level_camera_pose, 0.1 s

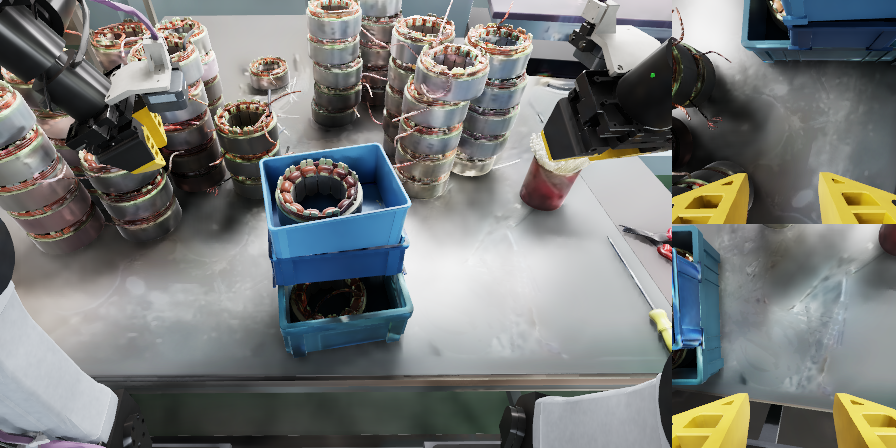R 256 241 327, -10 90 42, 99 5 13, 38. L -232 285 392, 40 90 20, 20 12 -97, 32. Camera 556, 0 74 68, 100 1 0
R564560332490590542599505513038 L442571348540590520520512403032

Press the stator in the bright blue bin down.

R564560332491590542599504512038
